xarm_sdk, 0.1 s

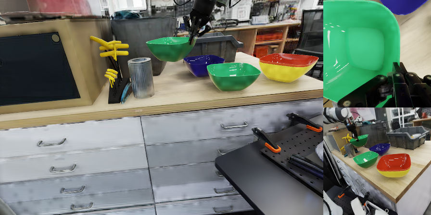R 539 151 205, 34 19 -92, -79 -47 -39, 3. Camera -96 566 300, 82 -33 -47, -41 -91 -8
arm.set_servo_cartesian([539.0, 151.3, 204.7, -157.1, -0.2, -59.5])
arm.set_gripper_position(28)

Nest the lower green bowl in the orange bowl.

arm.set_servo_cartesian([528.3, 146.7, 202.7, -158.7, -0.1, -60.5])
arm.set_gripper_position(0)
